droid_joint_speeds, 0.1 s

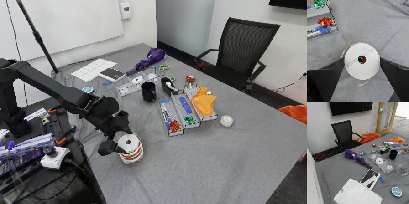R joints -46 121 83 -16 0 0, 365 -374 86, 40 -41 -82, -71 -70 0, 78. Camera 271 -740 606, 40 63 -66, 82 -58 -5

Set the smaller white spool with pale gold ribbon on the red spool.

[0.00, 0.04, -0.10, 0.14, 0.00, -0.01, 0.23]
